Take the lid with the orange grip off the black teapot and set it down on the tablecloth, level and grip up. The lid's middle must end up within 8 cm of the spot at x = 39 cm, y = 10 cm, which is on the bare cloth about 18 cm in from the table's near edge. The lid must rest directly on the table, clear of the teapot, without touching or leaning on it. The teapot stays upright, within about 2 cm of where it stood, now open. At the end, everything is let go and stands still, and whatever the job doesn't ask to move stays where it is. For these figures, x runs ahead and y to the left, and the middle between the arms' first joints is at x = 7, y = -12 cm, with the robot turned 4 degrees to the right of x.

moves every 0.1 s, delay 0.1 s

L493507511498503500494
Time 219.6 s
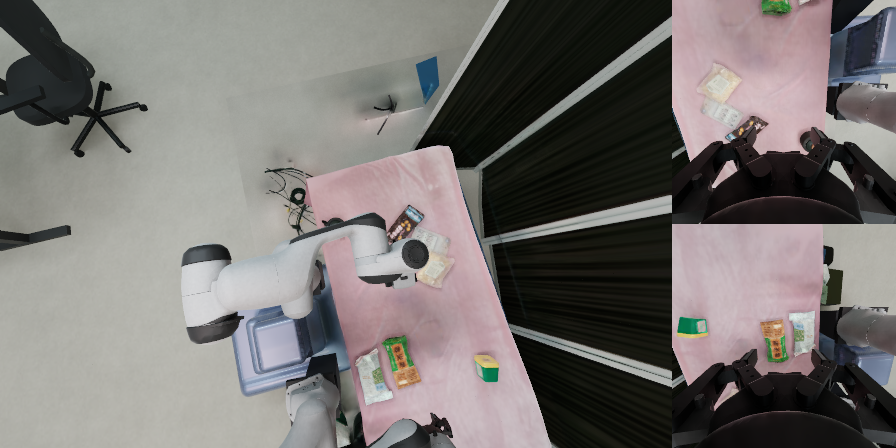C580 R563743135498600500401498484085e448657115 L544744259496600500402496483085e430657238

L486513523496506500494
L484515526496507499494
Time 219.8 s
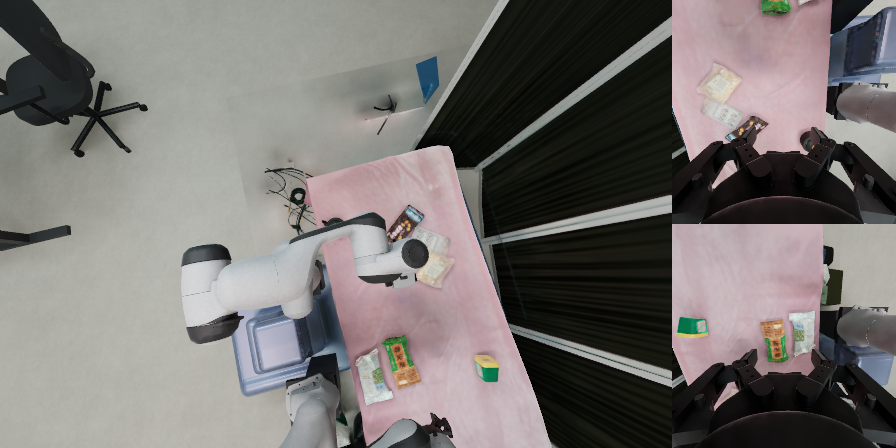C580 R563743135498600500401498484085e448657115 L544744259496600500401496484082e430657239

L477522532496507499494
L474526534498508499494
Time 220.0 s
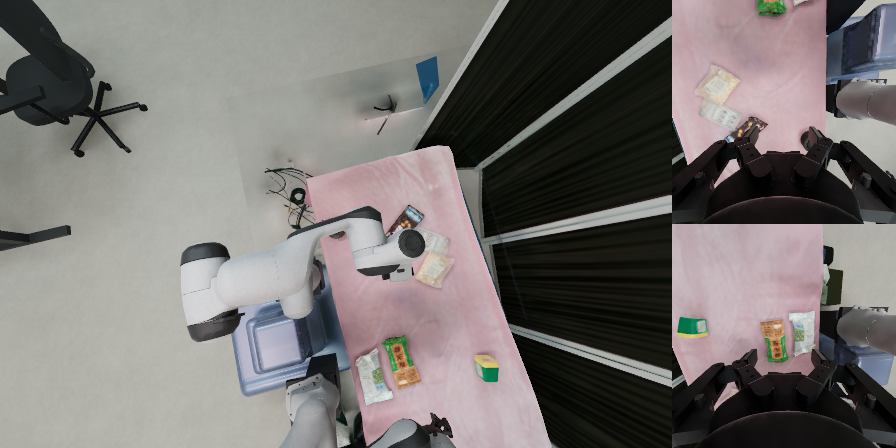C580 R563743135498600500401498484085e448657115 L543746263496600496401495487079e430657239

L470528535498508499494
L474523528499507498500
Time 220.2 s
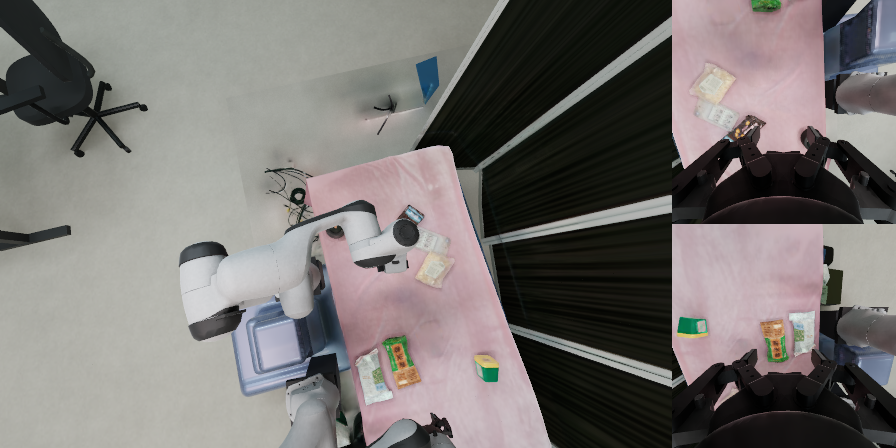C580 R563743135498600500401498484085e448657115 L541748267496600494401495490074e429657240

L472524527499507498494
L471524527499508498494
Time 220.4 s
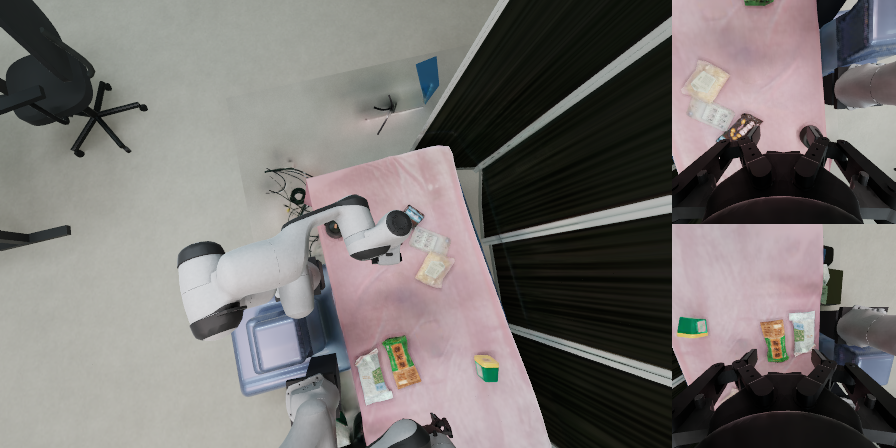C580 R563743135498600500401498484085e448657115 L536753272495600492400495493073e429657240

L468527529499508498494
L472523523499507497500
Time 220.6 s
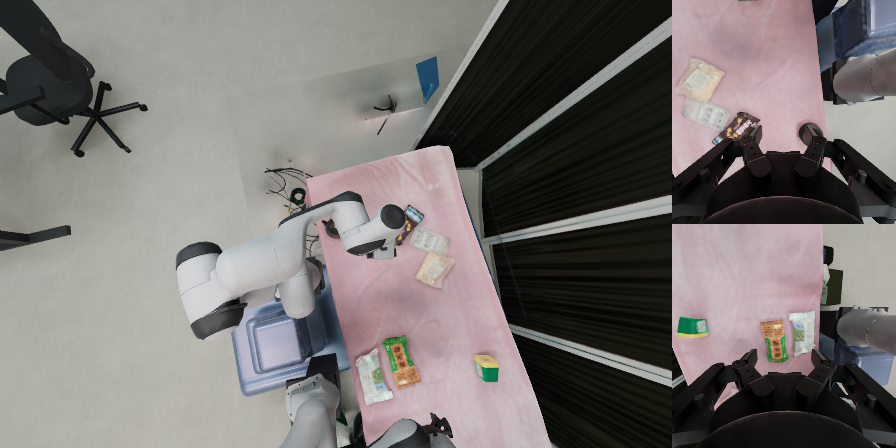C580 R563743135498600500401498484085e448657115 L533756277495599491400495497067e429657240

L471525523498507497495
L470526522498508497495
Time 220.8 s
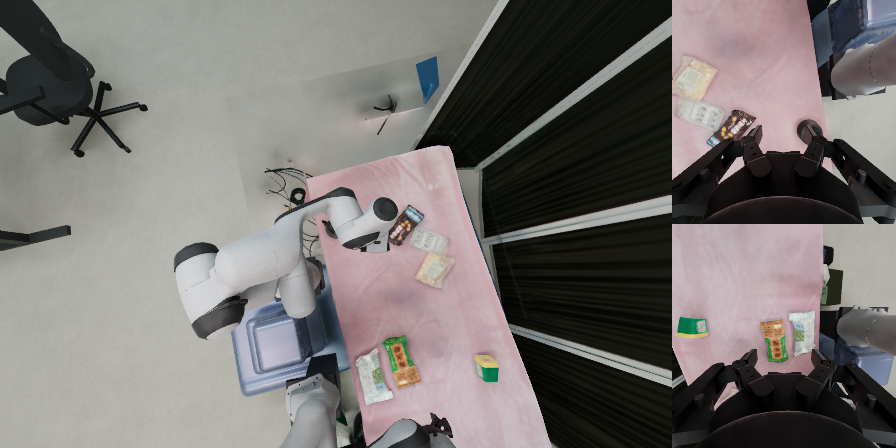C580 R563743135498600500401498484085e448657115 L530758280495599490400495499067e428657240

L468529525498508498495
L473525520499507498500
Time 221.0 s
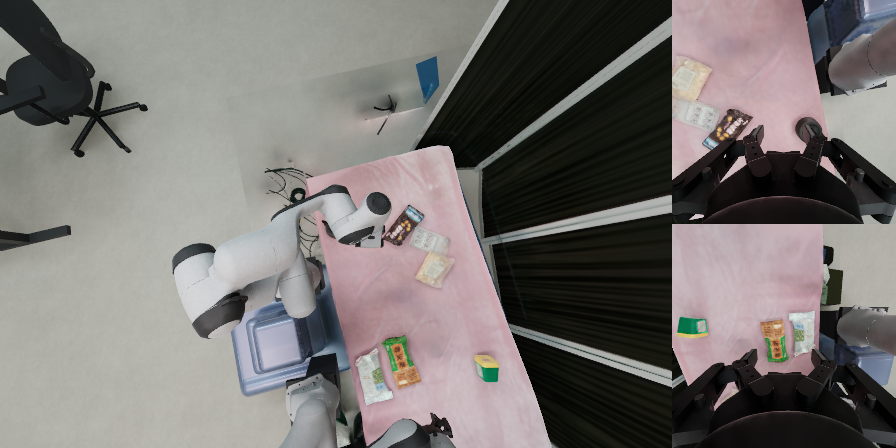C580 R563743135498600500401498484085e448657115 L526762284496599487400496503062e428658240

L472527520499507499494
L471530520498508499494
